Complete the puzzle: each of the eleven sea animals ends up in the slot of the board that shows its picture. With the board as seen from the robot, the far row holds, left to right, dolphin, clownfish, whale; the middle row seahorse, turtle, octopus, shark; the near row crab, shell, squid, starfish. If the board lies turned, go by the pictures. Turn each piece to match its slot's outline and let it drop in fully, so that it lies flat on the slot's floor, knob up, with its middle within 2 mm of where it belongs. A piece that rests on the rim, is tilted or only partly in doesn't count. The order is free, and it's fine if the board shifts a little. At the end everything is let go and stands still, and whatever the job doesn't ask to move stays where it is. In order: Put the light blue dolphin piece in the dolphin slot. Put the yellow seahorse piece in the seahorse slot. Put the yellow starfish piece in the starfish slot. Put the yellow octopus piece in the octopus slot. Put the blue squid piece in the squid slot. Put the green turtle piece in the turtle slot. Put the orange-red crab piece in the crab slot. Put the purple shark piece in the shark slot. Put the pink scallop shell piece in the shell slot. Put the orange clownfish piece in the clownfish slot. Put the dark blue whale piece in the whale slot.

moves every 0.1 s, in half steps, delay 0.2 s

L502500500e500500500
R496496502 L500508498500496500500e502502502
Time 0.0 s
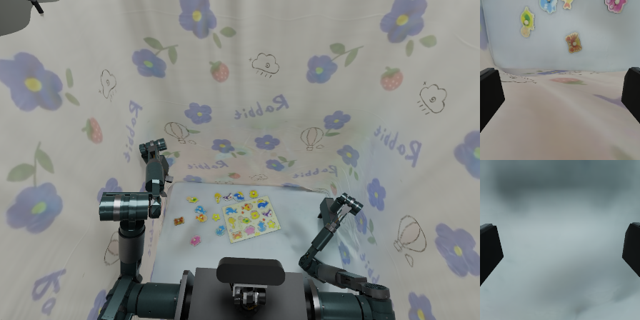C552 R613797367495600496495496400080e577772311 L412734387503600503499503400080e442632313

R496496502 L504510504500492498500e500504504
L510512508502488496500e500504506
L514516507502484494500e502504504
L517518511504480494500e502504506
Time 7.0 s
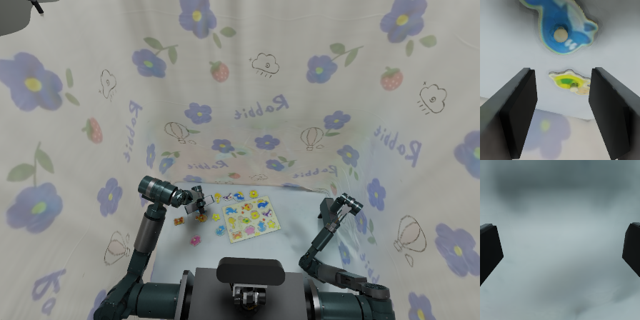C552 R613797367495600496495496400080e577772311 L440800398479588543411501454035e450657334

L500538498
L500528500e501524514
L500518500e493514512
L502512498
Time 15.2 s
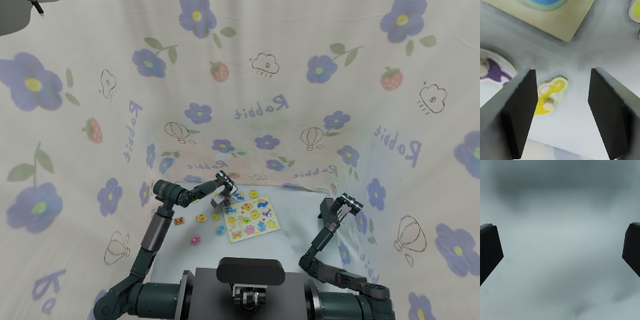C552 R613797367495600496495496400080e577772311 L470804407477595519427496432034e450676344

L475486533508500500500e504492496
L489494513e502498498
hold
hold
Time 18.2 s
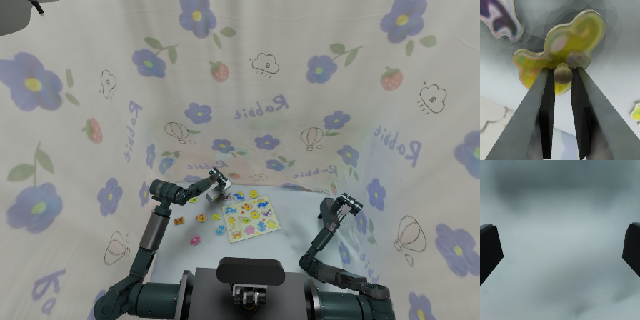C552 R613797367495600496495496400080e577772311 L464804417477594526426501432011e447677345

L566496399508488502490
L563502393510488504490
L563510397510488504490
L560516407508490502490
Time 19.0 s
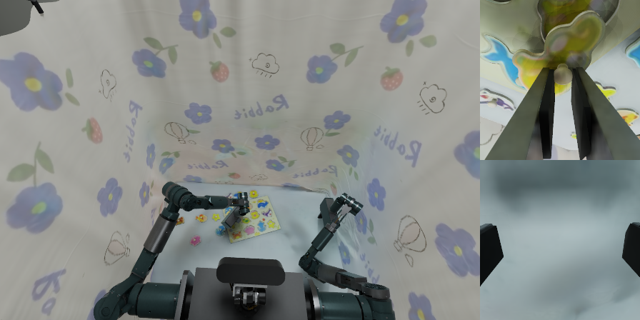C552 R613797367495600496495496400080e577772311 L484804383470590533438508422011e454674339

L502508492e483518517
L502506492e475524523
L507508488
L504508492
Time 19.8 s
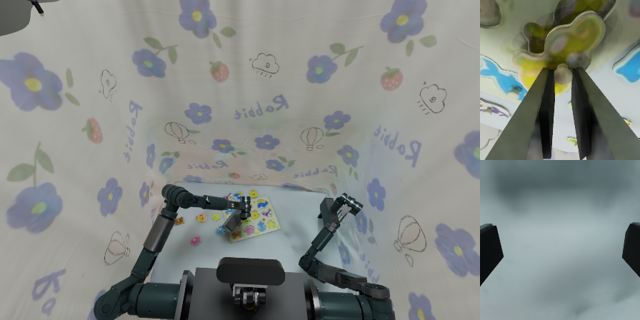C552 R613797367495600496495496400080e577772311 L485806380470590532438508422011e450678344

hold
L504504498502498500490
L508510494502496500490
L506510492e487526515
L502508492e475528521
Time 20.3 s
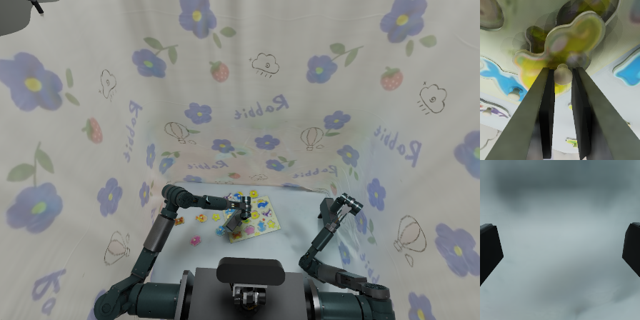C552 R613797367495600496495496400080e577772311 L486806379470590532439508421011e450679344

L504508490
L502504492
L502502496e483520513
L502502496e477526517
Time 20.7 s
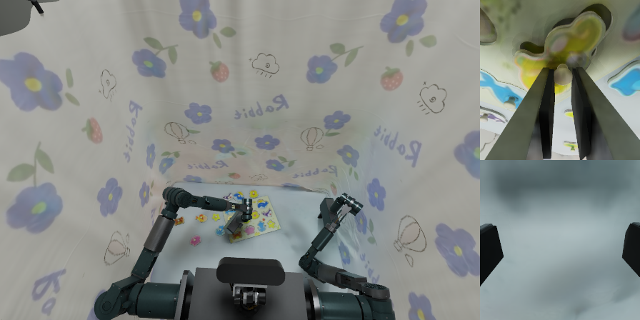C552 R613797367495600496495496400080e577772311 L487808378470590532440508420011e448684346

L504506490
L502502494
hold
Le488512507
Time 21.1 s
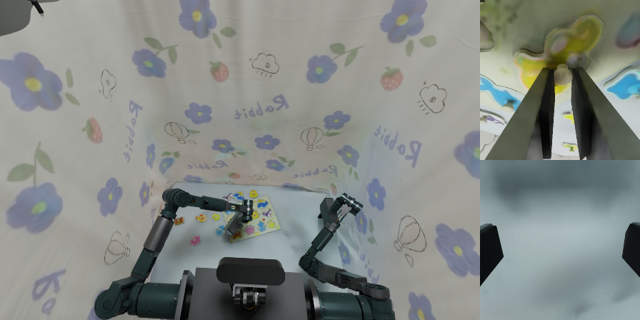C552 R613797367495600496495496400080e577772311 L487808377470590532440508421011e445687348

L500498500500500500524e488512507
L502500498500500498524
L500500502500500500511
hold
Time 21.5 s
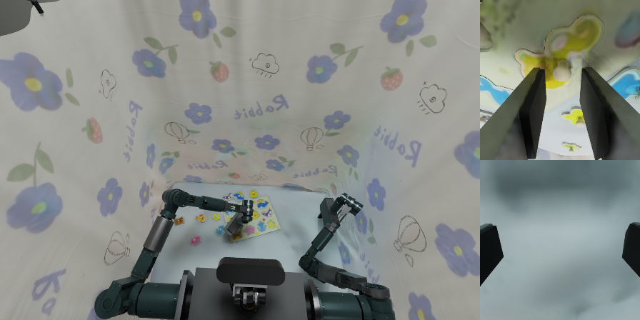C552 R613797367495600496495496400080e577772311 L487809376470590532440508421028e445688349

hold
hold
L500486500
L500474500
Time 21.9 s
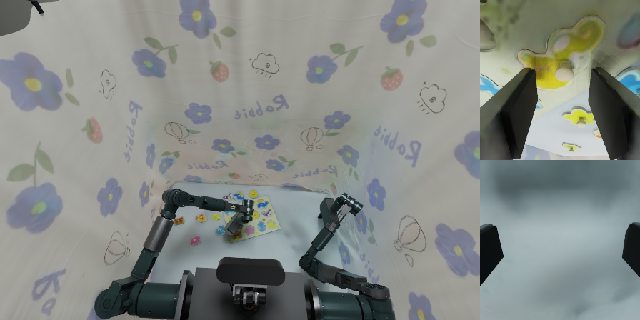C552 R613797367495600496495496400080e577772311 L487808377470590532440508421034e444688349

L493458488
L485446477e464472508
L472448457e454468508
L461460440
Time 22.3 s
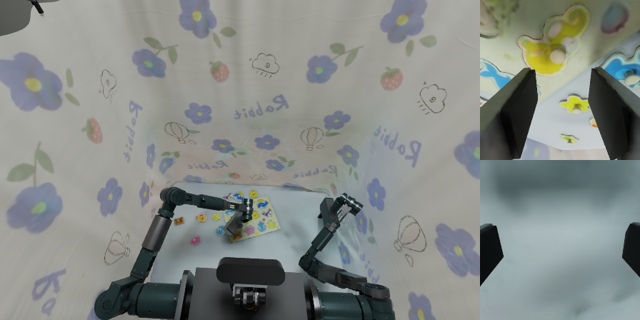C552 R613797367495600496495496400080e577772311 L486802374470590532440508421034e442684349

L466474447
L472484459
L485494479
L498498496
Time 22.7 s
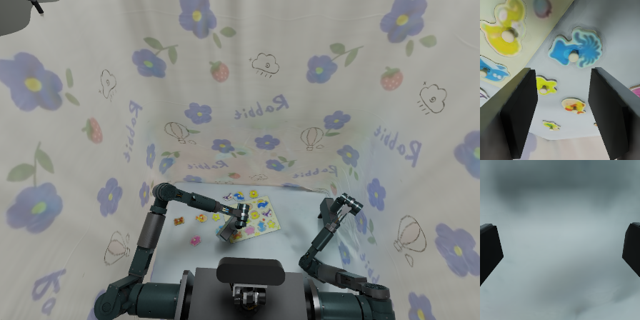C552 R613797367495600496495496400080e577772311 L479795363470590532440508420034e435677350

hold
hold
L500502504502502500500e500496498
L503506516504510498500e506490496
L505512528506520498500e510482490
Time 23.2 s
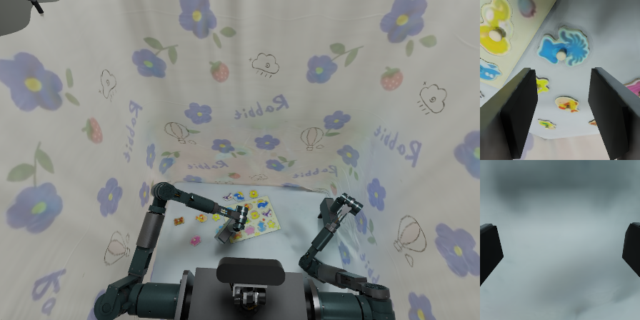C552 R613797367495600496495496400080e577772311 L478794361470590532439508421034e434676349

L502516540508528500500e517474485
L500518550508534502500e523468479
L496516554508540502500e525464475
L491514556508546504500e527460473
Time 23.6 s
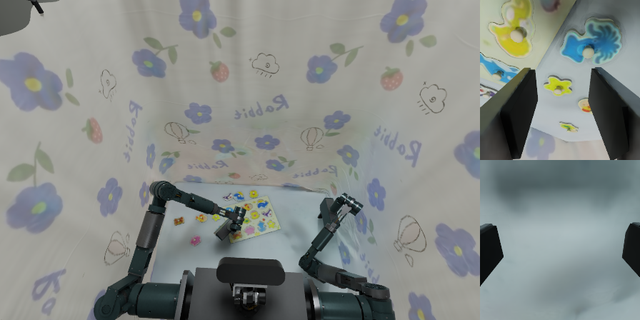C552 R613797367495600496495496400080e577772311 L479797369478589541428513432034e437672347

L482510555508548508500e529462469
L478508547504546510500e529464469
L468504539501544512500e527464467
L461498534499542512500e525466467
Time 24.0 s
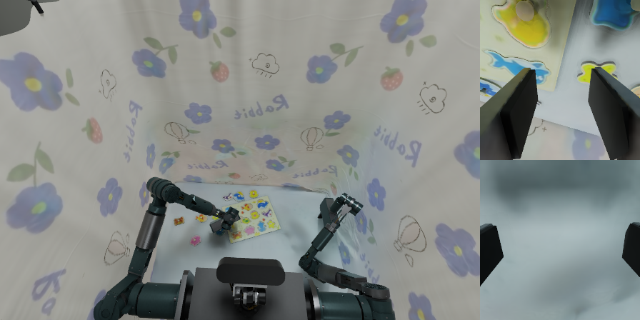C552 R613797367495600496495496400080e577772311 L478801380492586551408514462034e442664341

L461496524498538510500e521470469
L461494518496532510500e519476473
L464492510496524510500e515480477
L468492509498518508500e511486481
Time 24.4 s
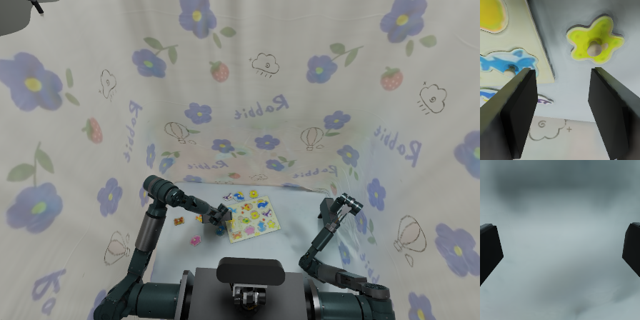C552 R613797367495600496495496400080e577772311 L471801386501586550400506493034e447657335

L480496503498510504500e508492490
L492498502e502496496
hold
hold
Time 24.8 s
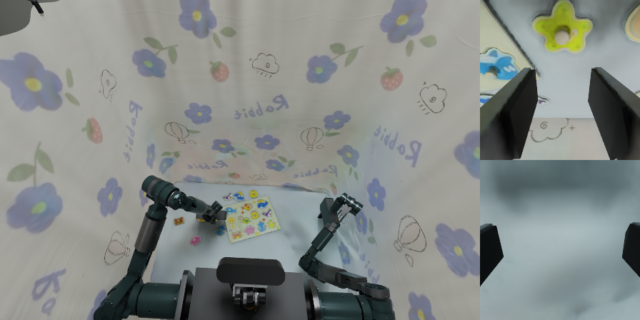C552 R613797367495600496495496400080e577772311 L465800387503587549400501504034e450655332

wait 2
L500512500
L500524500
L502536498e460534548
L502542498e448542556
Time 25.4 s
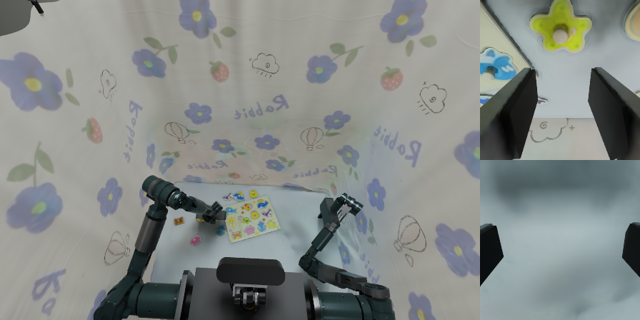C552 R613797367495600496495496400080e577772311 L465802387502587549400500505034e448657334

L504536494
L502528496
L500516500e457524530
L500510500e445522532
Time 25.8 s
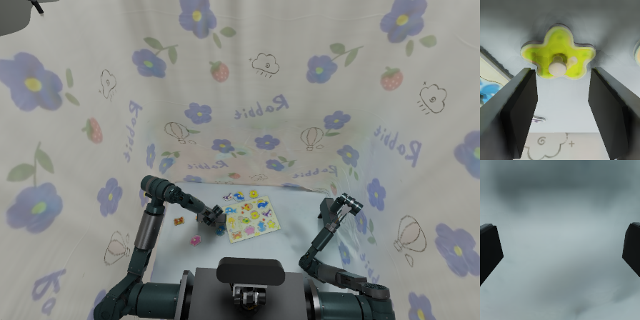C552 R613797367495600496495496400080e577772311 L465809387502587549400500504034e442663341

L502506498498500498466
L502502496498500500466
L500500500500500500488
L500500502500500500490
